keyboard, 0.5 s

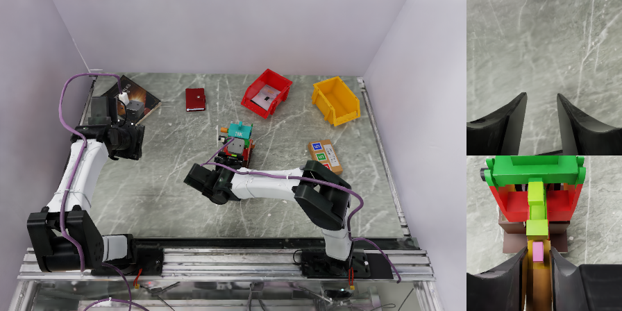R 27 868 484, 23 43 87, 97 -5 -23, 24. L -275 803 496, 14 83 54, 97 0 -24, 37. Camera 953, 3 85 52, 100 -3 0

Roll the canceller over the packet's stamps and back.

R> x24
